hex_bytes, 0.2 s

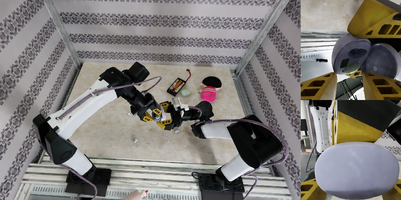R 36 594 331, -99 -10 -13, -13 0 99, 58. L 21 565 316, 62 76 -20, 76 -52 39, 27. Camera 837, 0 82 57, 100 -1 0

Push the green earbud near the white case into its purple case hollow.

80080080080080080073C7DF8447E97F5811812C41
